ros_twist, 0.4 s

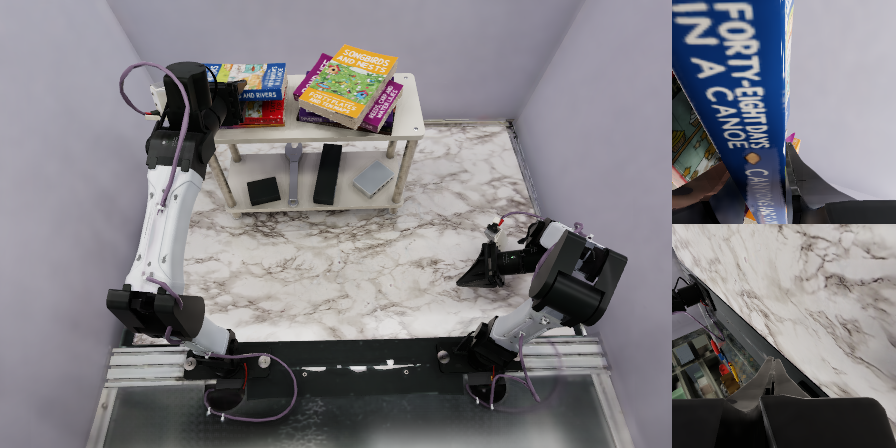R 173 -282 73, 16 79 -59, -12 -58 -81, 0. L 457 228 426, 94 -3 -34, 34 -1 94, 24. Camera -146 52 945, 49 -2 -87, -3 -100 0

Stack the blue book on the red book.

right_twist: {linear: {x: 0.000, y: 0.000, z: 0.000}, angular: {x: 0.00, y: 0.00, z: 0.00}}
right_gripper: {position: 0.000}
left_twist: {linear: {x: -0.005, y: 0.002, z: -0.007}, angular: {x: 0.01, y: 0.20, z: 0.00}}
left_gripper: {position: 0.052}
